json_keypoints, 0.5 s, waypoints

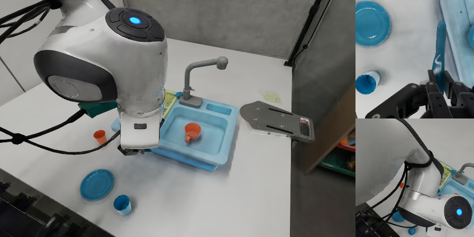R 444 -168 138, 12 20 -97, 96 -27 6, 16. Camera 205 -375 545, 65 28 -70, 39 -92 0
{"arm": {"points": [429.5, -191.9, 254.5, 426.6, -163.4, 136.6, 461.4, -173.3, 138.9]}}

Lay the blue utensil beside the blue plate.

{"arm": {"points": [396.8, -156.0, 172.0, 407.8, -117.1, 58.5, 425.4, -127.5, 58.5]}}
